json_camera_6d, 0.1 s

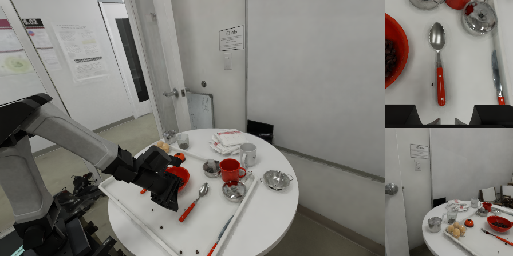R -66 276 565, 59 57 57, 69 2 -72, 21. Camera 575, -15 -89 -44
{"arm": {"position": [-0.066, 0.276, 0.565], "rotation": [0.421, -0.821, 0.386, 0.692, 0.015, -0.722], "gripper": 0.021}}

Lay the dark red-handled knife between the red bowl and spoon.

{"arm": {"position": [-0.047, 0.279, 0.550], "rotation": [0.380, -0.841, 0.386, 0.721, 0.008, -0.693], "gripper": 0.022}}
